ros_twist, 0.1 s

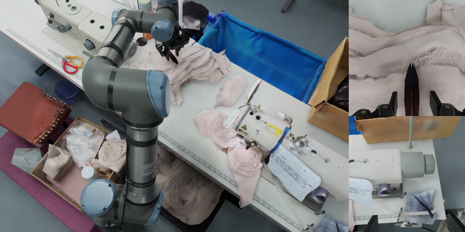R 374 -369 432, 49 -1 -87, 0 -100 1, 88. L 653 510 118, -5 -10 -99, -92 39 0, 46. Camera 10 -6 1208, 34 27 -90, 62 -79 0

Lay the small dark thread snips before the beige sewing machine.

right_twist: {linear: {x: 0.000, y: 0.000, z: 0.000}, angular: {x: 0.00, y: 0.00, z: 0.00}}
right_gripper: {position: 0.088}
left_twist: {linear: {x: 0.001, y: -0.001, z: -0.009}, angular: {x: 0.00, y: 0.00, z: 0.00}}
left_gripper: {position: 0.046}
